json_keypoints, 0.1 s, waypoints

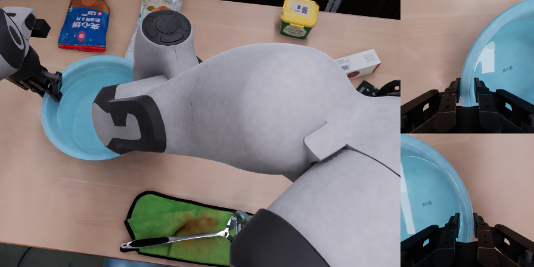R 421 155 92, 3 17 -99, -7 -98 -17, 20. L 441 387 91, -1 -18 -98, -8 -98 18, 20. Camera 60 -1 888, 39 6 -92, 15 -99 0
{"right": {"points": [418.2, 135.0, 210.2, 422.5, 175.2, 95.4, 419.9, 135.8, 88.5]}, "left": {"points": [441.2, 408.8, 209.4, 439.0, 367.5, 95.0, 442.2, 407.1, 87.8]}}

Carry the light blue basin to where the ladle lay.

{"right": {"points": [417.4, 134.3, 206.6, 419.0, 164.7, 90.2, 417.5, 145.1, 86.7]}, "left": {"points": [440.5, 407.6, 207.2, 438.0, 376.7, 90.8, 439.6, 396.3, 87.3]}}
